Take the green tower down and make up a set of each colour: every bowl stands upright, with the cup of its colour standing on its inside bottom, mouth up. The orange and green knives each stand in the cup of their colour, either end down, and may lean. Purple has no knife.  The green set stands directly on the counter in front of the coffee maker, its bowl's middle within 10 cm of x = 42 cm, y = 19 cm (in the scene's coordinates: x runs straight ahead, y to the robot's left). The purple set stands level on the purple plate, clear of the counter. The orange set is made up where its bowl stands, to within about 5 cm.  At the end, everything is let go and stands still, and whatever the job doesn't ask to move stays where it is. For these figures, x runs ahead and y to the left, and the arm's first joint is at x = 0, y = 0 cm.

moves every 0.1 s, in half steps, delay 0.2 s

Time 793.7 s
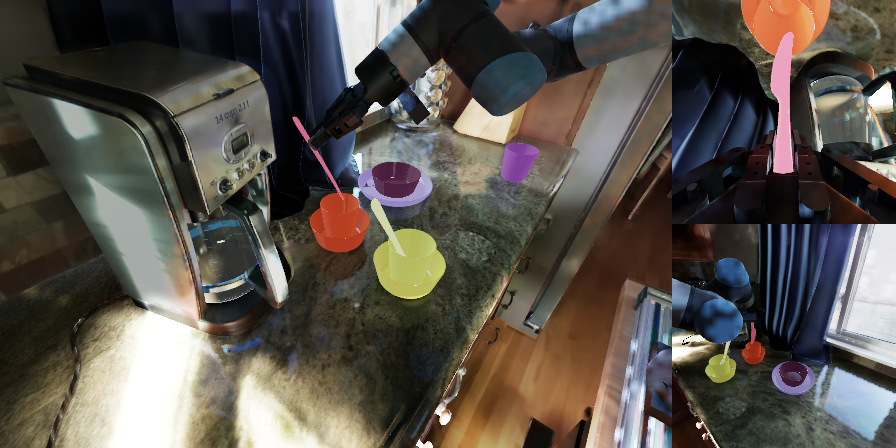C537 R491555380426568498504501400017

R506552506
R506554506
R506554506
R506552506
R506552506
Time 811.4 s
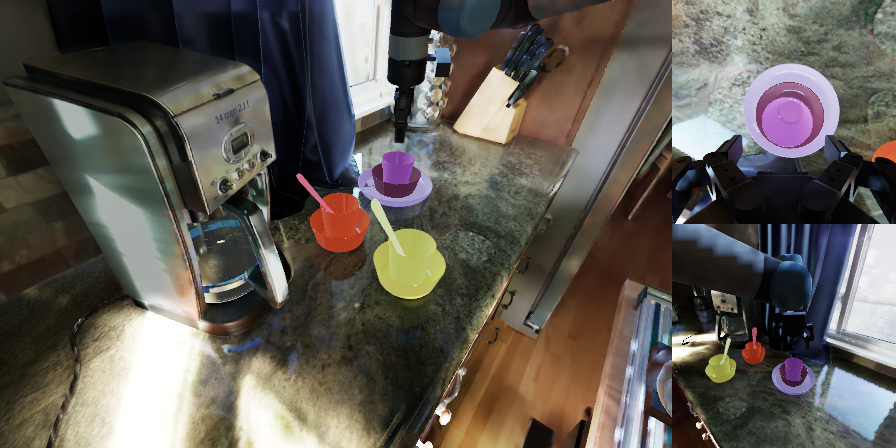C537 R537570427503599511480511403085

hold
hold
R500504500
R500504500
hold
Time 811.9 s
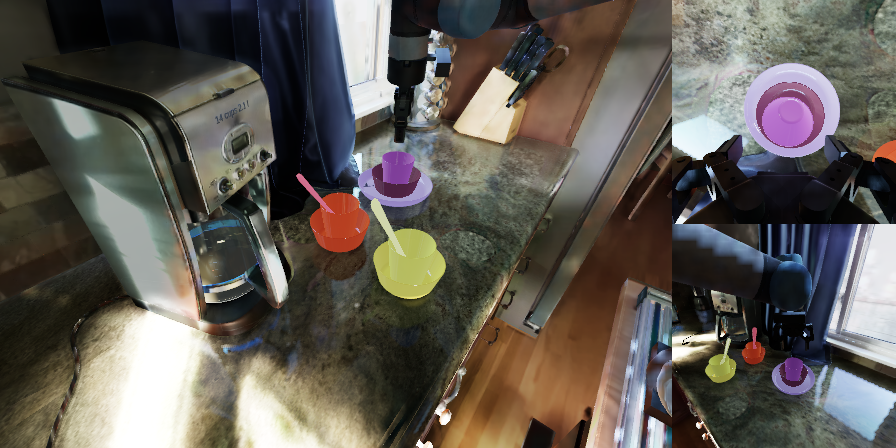C537 R537570427503599511480512403085

hold
hold
hold
hold
hold
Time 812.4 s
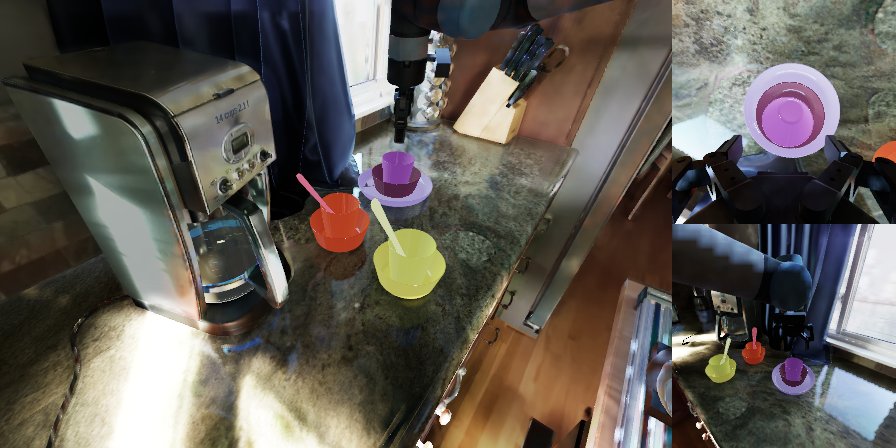C537 R537571427503599511480511403085

done
